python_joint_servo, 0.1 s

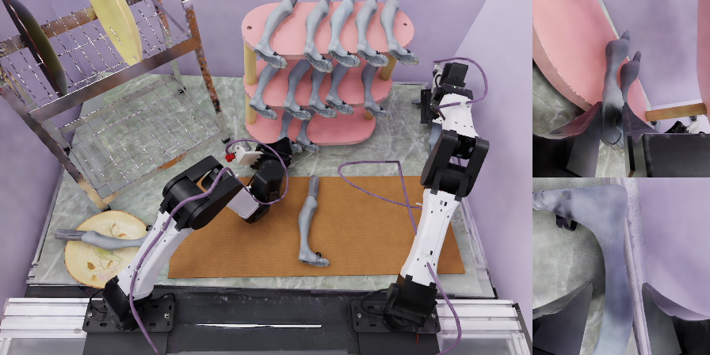R joints -19 151 133 -35 7 -17, 580 -534 26, 53 -32 -79, -16 -95 27, 52. L joints -47 140 70 66 -45 -70, 466 -52 55, 100 -4 -5, 4 -38 92, 21. Camera -184 19 944, 52 -2 -86, 0 -100 3
right.servo_j([-0.323, 2.631, 2.325, -0.617, 0.129, -0.292])
right.gripper.move(0.052)
left.servo_j([-0.820, 2.442, 1.223, 1.148, -0.779, -1.223])
left.gripper.move(0.021)

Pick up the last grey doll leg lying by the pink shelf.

right.servo_j([-0.323, 2.632, 2.327, -0.617, 0.129, -0.292])
right.gripper.move(0.013)
left.gripper.move(0.060)
